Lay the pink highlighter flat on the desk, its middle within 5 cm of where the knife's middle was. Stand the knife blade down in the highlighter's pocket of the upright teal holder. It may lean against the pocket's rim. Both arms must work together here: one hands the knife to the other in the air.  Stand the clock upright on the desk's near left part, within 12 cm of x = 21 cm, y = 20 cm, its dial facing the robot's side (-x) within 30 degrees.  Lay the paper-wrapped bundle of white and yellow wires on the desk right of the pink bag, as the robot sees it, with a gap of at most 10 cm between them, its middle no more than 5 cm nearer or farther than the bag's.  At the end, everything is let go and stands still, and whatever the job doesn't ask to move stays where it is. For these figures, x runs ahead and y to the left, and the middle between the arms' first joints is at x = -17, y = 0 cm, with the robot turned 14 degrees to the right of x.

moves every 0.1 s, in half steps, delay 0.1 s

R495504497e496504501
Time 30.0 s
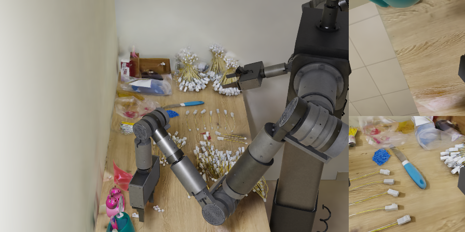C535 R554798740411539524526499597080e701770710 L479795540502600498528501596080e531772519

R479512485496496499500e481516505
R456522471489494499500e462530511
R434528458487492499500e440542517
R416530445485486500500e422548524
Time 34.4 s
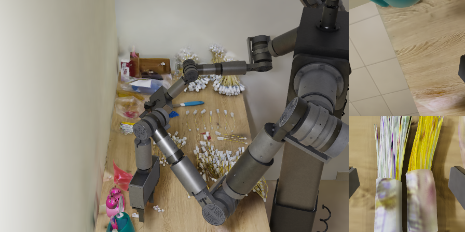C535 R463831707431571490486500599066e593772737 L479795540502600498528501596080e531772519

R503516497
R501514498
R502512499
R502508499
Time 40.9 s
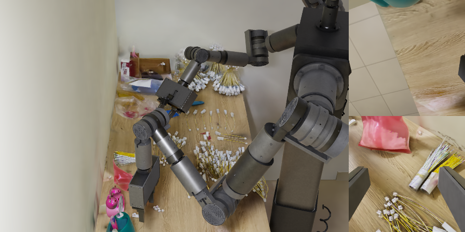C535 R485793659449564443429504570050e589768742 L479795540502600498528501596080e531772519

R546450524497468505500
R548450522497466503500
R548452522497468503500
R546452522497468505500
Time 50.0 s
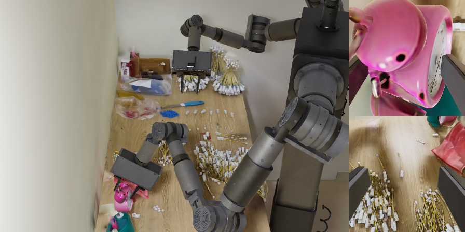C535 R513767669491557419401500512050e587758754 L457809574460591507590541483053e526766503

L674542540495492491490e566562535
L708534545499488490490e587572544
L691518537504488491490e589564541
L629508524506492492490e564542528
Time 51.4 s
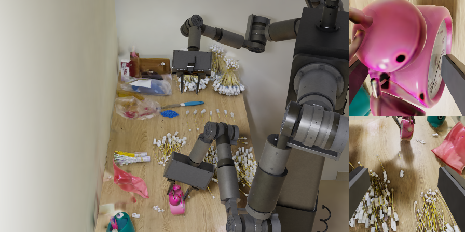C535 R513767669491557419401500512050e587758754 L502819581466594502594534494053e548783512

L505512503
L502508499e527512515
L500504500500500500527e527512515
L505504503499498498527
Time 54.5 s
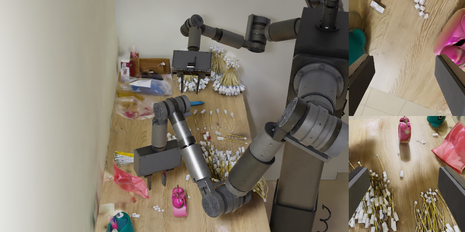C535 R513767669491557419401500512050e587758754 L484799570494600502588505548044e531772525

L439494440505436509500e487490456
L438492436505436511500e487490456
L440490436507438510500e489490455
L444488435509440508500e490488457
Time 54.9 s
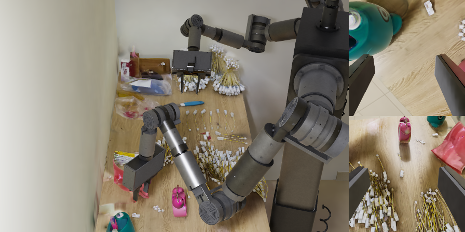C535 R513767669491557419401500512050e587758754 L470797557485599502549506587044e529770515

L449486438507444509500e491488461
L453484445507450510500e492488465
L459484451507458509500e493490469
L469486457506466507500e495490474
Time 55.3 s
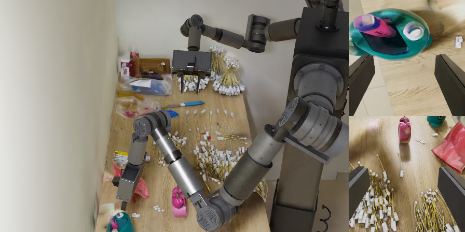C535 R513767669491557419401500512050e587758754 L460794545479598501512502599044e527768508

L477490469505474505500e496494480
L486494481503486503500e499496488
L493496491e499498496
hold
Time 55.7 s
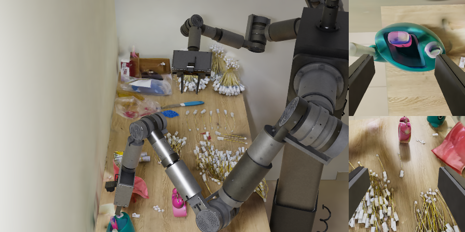C535 R513767669491557419401500512050e587758754 L456793541476597500500500600044e527767505

hold
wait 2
L495512497
L490522494500502500500
L491526492
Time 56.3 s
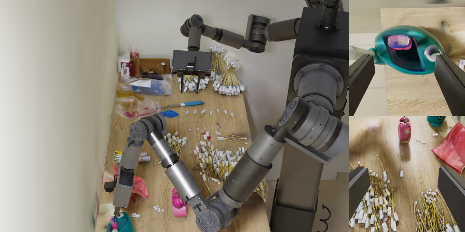C535 R513767669491557419401500512050e587758754 L455794541475597501500499600044e527767505

L494520493
L495522495499502498500
L493526498500504500500
L495528495498504501500
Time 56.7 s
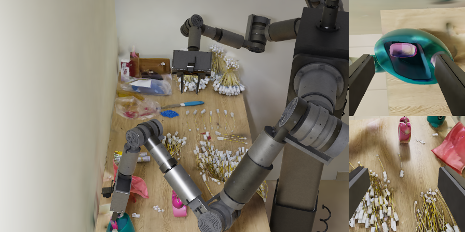C535 R513767669491557419401500512050e587758754 L453799540475597501502499600044e528768503

L497522497
L495522497
L494526500
L496526499
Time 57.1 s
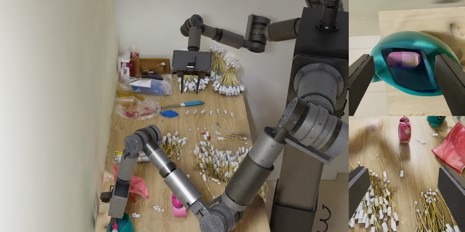C535 R513767669491557419401500512050e587758754 L452804539475597501503500600044e529769502

L498520499
L499514498
L500510500
L498508501
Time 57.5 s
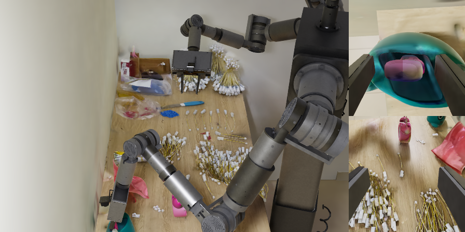C535 R513767669491557419401500512050e587758754 L451807539475597501503500600044e530769502

L500504500500500500469
L500502500500500500470
L500502500500500500487
L500500500500500500487
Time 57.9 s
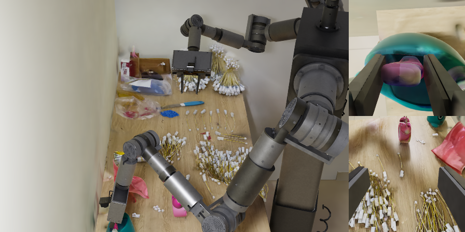C535 R513767669491557419401500512050e587758754 L451808539475597501503500600027e530769502

L500500500500500500487
L502482499
L500464500
L496436501
L497414503
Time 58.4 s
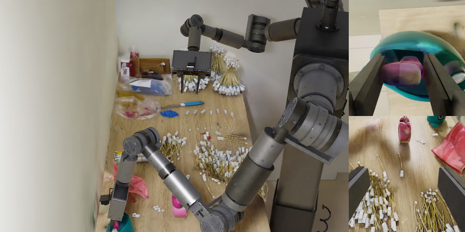C535 R513767669491557419401500512050e587758754 L452802539476597500504501600027e527767503

L495404504
L493404504
L500420523505510505490
L510436543511522509490
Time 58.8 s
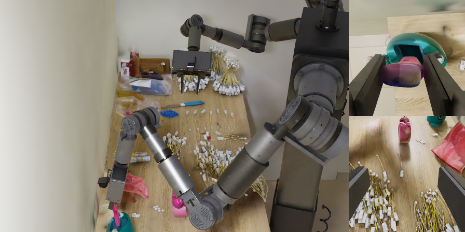C535 R513767669491557419401500512050e587758754 L452783541475597502506499600027e521761505

L516446548511524509490
L516448548511524509490
L508468527506514507490
L502490506
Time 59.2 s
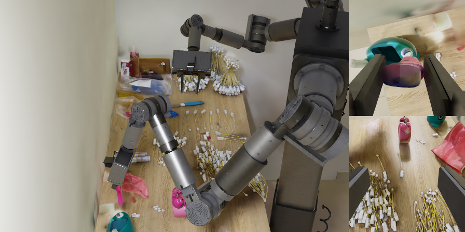C535 R513767669491557419401500512050e587758754 L455773549471595513522493597027e519760507

hold
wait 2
L500502515502506499490e499500504
L503506562505524505490e500504515
L511512620509544510490e503510526
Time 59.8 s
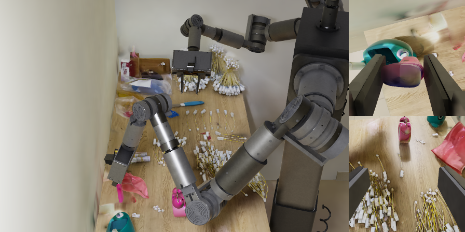C535 R513767669491558419401500512050e587758754 L455773553470594516527493596027e519760508

L529514668514562513490e505512538
L553512707519576515490e509516545
L582506730524582518490e511516553
L613494736529584521490e514518556
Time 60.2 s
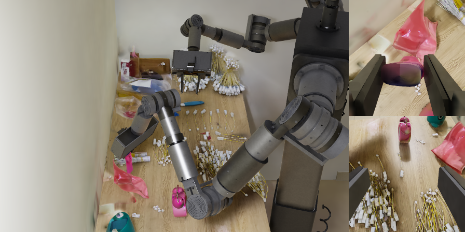C535 R513767669491558419401500512050e587758754 L462775592474587542572489569027e520762516

L639482727533580522490e516518556
L654470704535574519490e518516555
L654464670534564517490e517512551
L638460635531552514490e516510543
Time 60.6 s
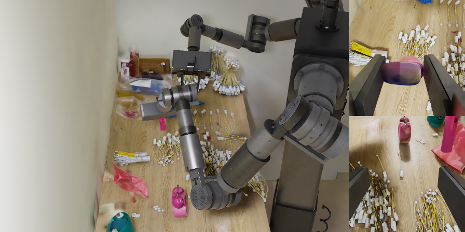C535 R513767669491558419401500512050e587758754 L492769639495569572599494513027e523765527

L610468594524538510490e512506534
L565478552514520506490e507504519
L524494518505506503490e504502507
L505500505
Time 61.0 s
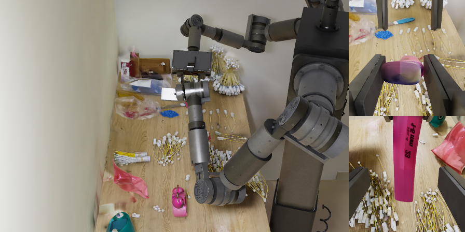C535 R513767669491558419401500512050e587758754 L511764656509558581599500489027e525767533

hold
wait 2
L501488510
L502476522501498502490
L504470528
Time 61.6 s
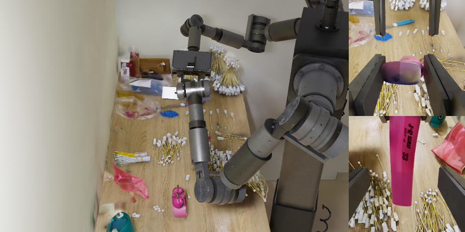C535 R513767669491558419401500512050e587758754 L511762658508557582599501489027e525766535

L506470527501500504490
L503476524
L502482520
L502490514
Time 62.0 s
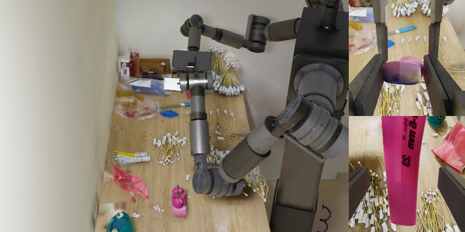C535 R513767669491558419401500512050e587758754 L512757663507557582599503490027e524764540

L500494508
L501498502
L500498500
Le493494496
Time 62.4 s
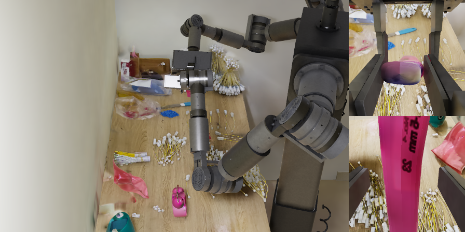C535 R513767669491558419401500512050e587758754 L512756664507557582599503490027e523763542

hold
hold
hold
hold
R500500500500500500463
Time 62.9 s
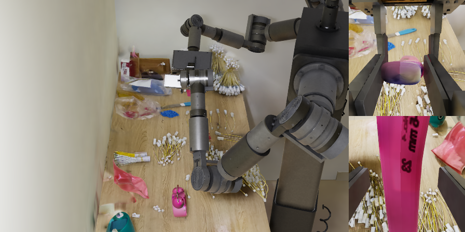C535 R513767669491558419401500512050e587758754 L512756665507557582599503490027e523762542

R498500501500500500463
R500500500500500500484
R500500500500500500491
R500500500499500498491
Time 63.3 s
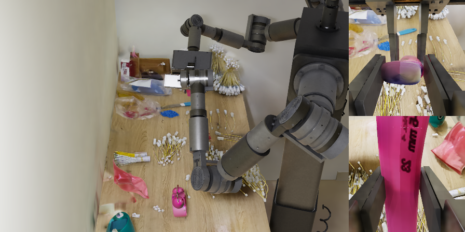C535 R513767669491558419401500512022e587758754 L512756665507557582599503490027e523762542

R500500500500500500491
hold
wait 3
L500500500500500500521
L500500500500500500521
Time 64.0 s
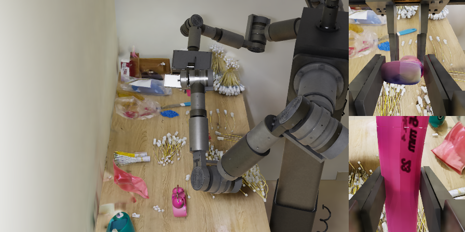C535 R513767669491558419401500512022e587758754 L512756665507557582599503490040e523762541

L500500500500500500508
hold
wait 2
L500488485492500500500
L500476471485500500500
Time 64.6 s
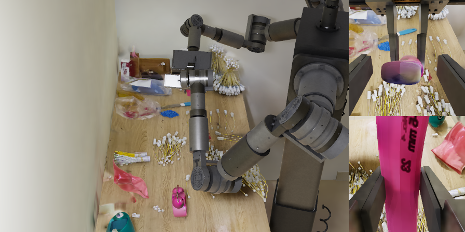C535 R513767669491558419401500512022e587758754 L512756664507558581599502490047e522760542

L507444459476500503500
L516424448466502504500
L525406464466504505500
L533402478468502505500
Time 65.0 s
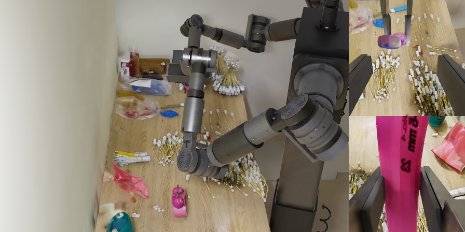C535 R513767669491558419401500512022e587758754 L516743653508577563599499489047e511744548

L521436494483502505500e471410535
L504474505e485464504
L496498499
hold
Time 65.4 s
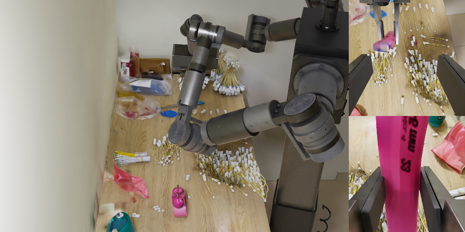C535 R513767669491558419401500512022e587758754 L519735652507582557599500488047e506730554

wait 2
R495508505501504498490e502502501
R480528526506512492490e503502503
R464556556515524485490e505500505
R451580585523534479490e507498509
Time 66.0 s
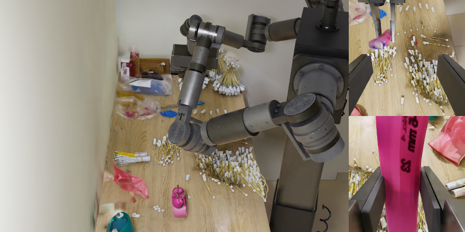C535 R510772673488561422402504519022e587758754 L519735652507582557599500488047e506730554

R449596612528542475490e507498510
R451608636531550470490e510498514
R464614658532556468490e513498515
R479612674535558469490e513498515
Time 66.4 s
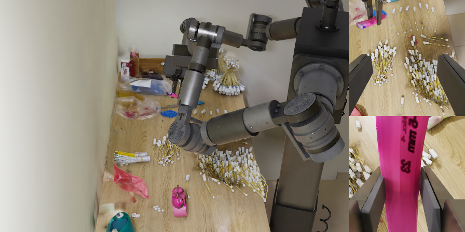C535 R499797704478583449421516559022e589758757 L519735652507582557599500488047e506730554

R497606680535558469490e513498515
R514596679534556472490e512498513
R527582669532552474490e512498513
R537566652527548478490e510498512
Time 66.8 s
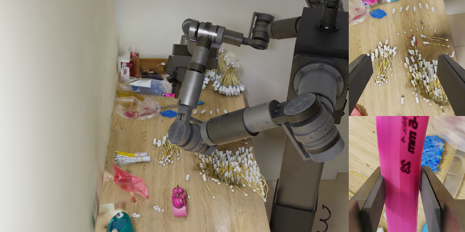C535 R501818743483597482457509590022e592757760 L519735652507582557599500488047e506730554

R538550626524538481490e507498510
R533534593517528485490e504498507
R519516551510516493490e503500503
R507506519504506499490e503500503
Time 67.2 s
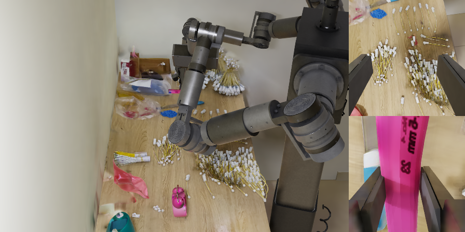C535 R507826763491600497477501597022e593757761 L519735652507582557599500488047e506730554

hold
hold
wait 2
R493508496
R487518491
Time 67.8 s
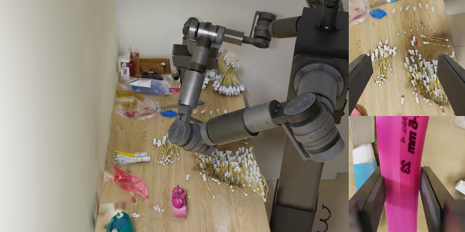C535 R508827764491600498479500598022e593757761 L519735652507582557599500488047e506730554

R484520488499498498490
R489522491
R490524493
R492526494
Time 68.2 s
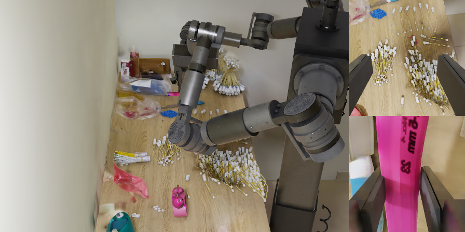C535 R505831763492600498479500598022e590757759 L519735652507582557599500488047e506730554

R495518495
R499510496e500510485
R499510498e502512485
R498514494
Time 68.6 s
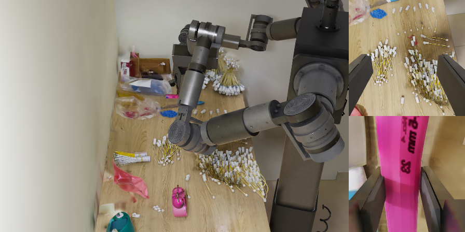C535 R504835763492600499478500598022e589758756 L519735652507582557599500488047e506730554

R501512498
R502508499
R500504500500498500514
R500500500500498500508
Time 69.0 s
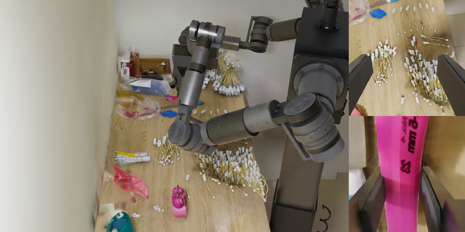C535 R504836762492600498478500597030e589759755 L519735652507582557599500488047e506730554

hold
hold
hold
hold
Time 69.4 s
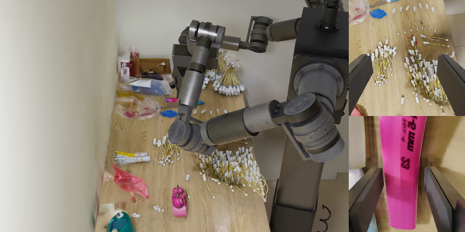C535 R504836762492600498478500597030e588758755 L519735652507582557599500488047e506730554

hold
R500478500504500491500
R501458502505500482500
R499454482502500491505
R510462462499500498505
R521470459
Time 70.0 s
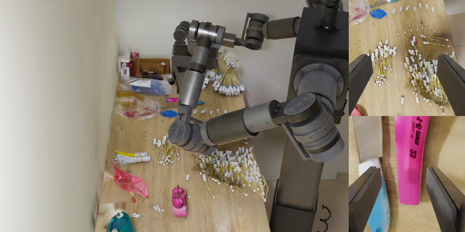C535 R505829760500600500478500598034e584755754 L519735652507582557599500488047e506730554

R522470460e518524489
R512484478e511518487
R501500489
hold
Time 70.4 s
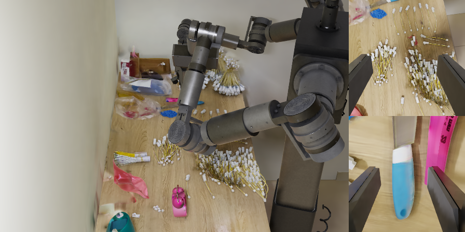C535 R509824753500600500477500597034e587759753 L519735652507582557599500488047e506730554

hold
hold
R499512498
R501524498
R503524495
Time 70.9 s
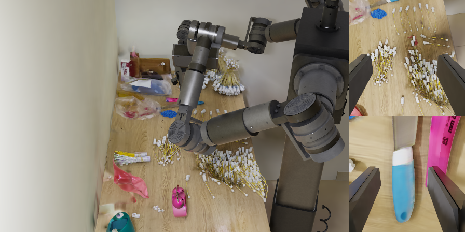C535 R508826753500600500478500598034e587759752 L519735652507582557599500488047e506730554

R503524497500502500500
R501528498
R502526499
R501524498
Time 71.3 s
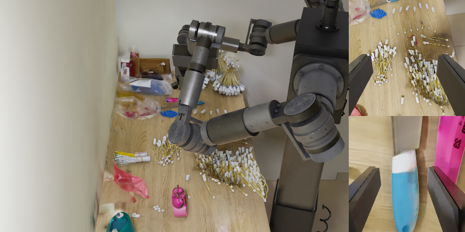C535 R509831753500600500479500598034e588761751 L519735652507582557599500488047e506730554

R502526499
R502520499
R502514499e500508485
R501514498e500508485
